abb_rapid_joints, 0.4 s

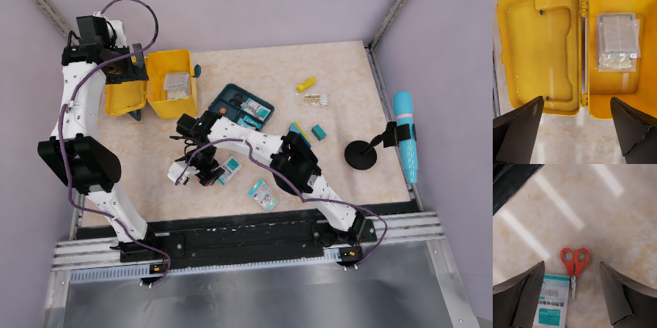R joints 55 139 122 -69 -38 -81, 212 136 50, -49 41 -77, 67 74 -2, 72. L joints 2 119 119 -51 0 0, 520 329 191, 62 2 -78, 4 -100 0, 84. Camera -36 -3 840, 34 -1 -94, -8 -100 -2
T_ROB_R: MoveAbsJ [55.4,138.8,121.9,-68.7,-37.9,-80.9], vmax, fine, tool0;
T_ROB_R: g_MoveTo 71.9;
T_ROB_L: MoveAbsJ [2.1,119.0,118.7,-50.7,0.3,0.4], vmax, fine, tool0;
T_ROB_L: g_MoveTo 84.3;

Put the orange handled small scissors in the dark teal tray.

T_ROB_R: MoveAbsJ [55.3,138.0,118.8,-64.7,-38.1,-79.1], vmax, fine, tool0;
T_ROB_R: g_MoveTo 71.3;
T_ROB_L: g_MoveTo 84.1;
